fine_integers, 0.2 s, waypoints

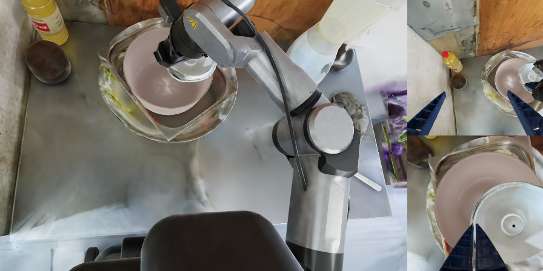R 529 -25 245, 21 21 -95, 47 -88 -9, 3. L 540 215 510, 58 -9 -81, -16 -99 0, 101. Camera 150 39 880, 27 -21 -94, -5 -98 20
52852,-2500,24482,-28754,-7064,-3876,274,54036,21513,51008,29353,-2373,9525,10100

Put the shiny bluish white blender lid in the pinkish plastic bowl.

53481,864,21528,-28719,-7367,-3832,0,54036,21512,51008,29353,-2373,9525,10100
